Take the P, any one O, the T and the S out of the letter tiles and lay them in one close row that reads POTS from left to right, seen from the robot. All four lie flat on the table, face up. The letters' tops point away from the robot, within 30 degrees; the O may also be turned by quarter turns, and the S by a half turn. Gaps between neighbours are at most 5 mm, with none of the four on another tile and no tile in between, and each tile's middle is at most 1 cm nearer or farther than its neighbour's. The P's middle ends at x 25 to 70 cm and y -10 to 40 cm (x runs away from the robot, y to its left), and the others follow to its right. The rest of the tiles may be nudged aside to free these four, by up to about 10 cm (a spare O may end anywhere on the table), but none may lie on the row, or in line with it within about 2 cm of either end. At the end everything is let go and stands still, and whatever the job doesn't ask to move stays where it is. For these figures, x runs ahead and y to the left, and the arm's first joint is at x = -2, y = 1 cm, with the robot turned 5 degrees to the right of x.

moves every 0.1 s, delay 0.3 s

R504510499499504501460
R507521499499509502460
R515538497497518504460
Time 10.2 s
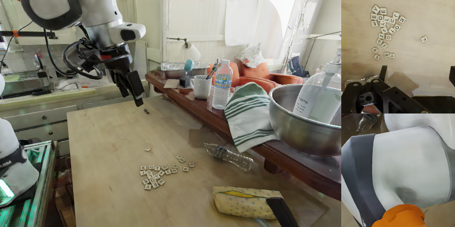C527 R473556374521597515439501579089e346464342

R521552496496525506460
R526562494495529507466
R528567493495530508476
R530568493496531508486
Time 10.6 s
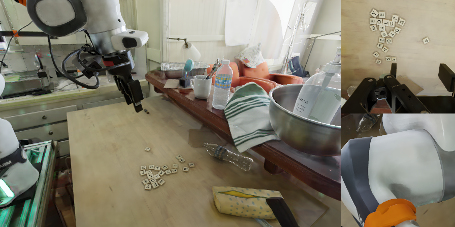C527 R475564374519598512449500586054e353462345

R532566493496532509500
R532559494497532509500
R531554496498532509500
R528546497500530508500
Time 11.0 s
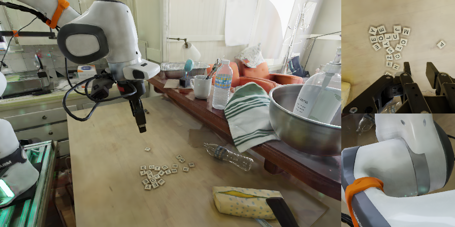C527 R479581373513599504473500596030e368460353

R525539498500529507500
R521531499501524505500
R517525499501520504500
R513515500501513502500
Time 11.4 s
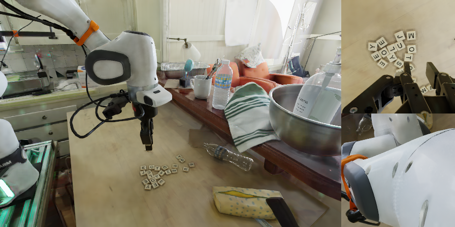C527 R484598371503600499506500600030e388462360

R511508500501508501500
R509502501501505500500
R508499501501503499500
R506498501500503499500
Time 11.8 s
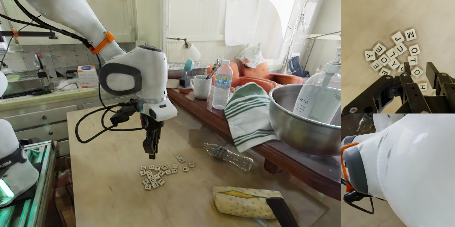C527 R487605371499600499520501598030e396464363

R506498501
R505499501
R503500500
hold
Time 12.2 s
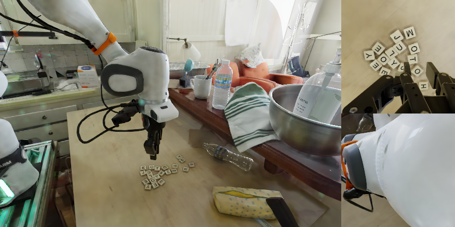C527 R488605371499600500522501597030e397465363

hold
hold
hold
hold
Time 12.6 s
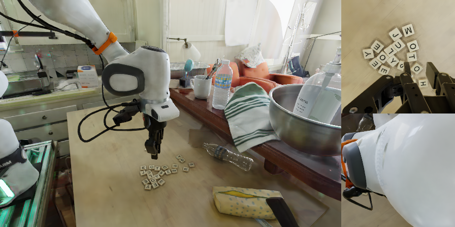C527 R489605371500600500524500597030e398465363

hold
R500507500
R499515500
R499523501
R498528501
R497528501
R497526501
R497521500
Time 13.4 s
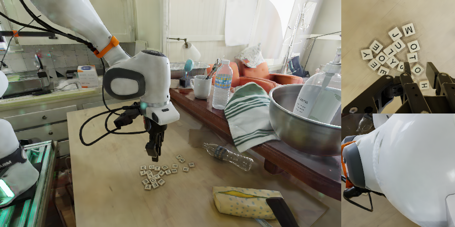C527 R489609371500600499524501597030e401466364

R498516500
R498511499
R499507499
R499503499
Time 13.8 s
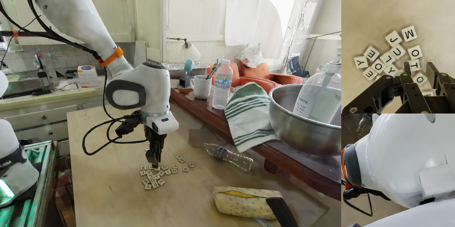C527 R489617372500600499525501597030e406469366

hold
hold
R499500500501497500500
R499500500501497500500
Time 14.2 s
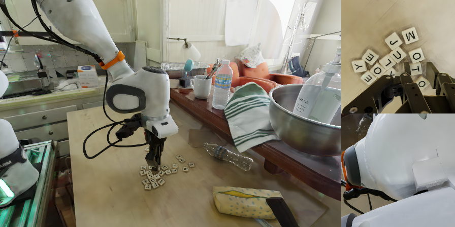C527 R489618372500600499525502597030e408470366

R499501500
R499502499
R499503499
R499504500
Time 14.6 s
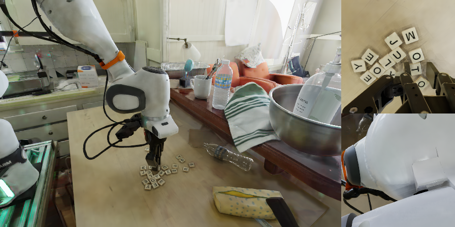C527 R489618372500600499524501597030e408470366

R499504500
R499503500
R499502500
hold
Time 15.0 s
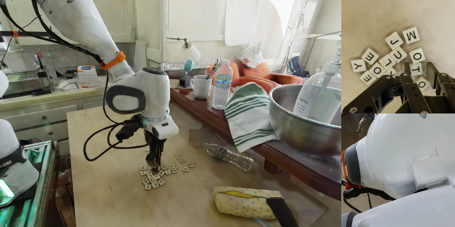C527 R489619372500600499523501597030e408470366

hold
hold
R499501500501500500471
R499501500501500500471
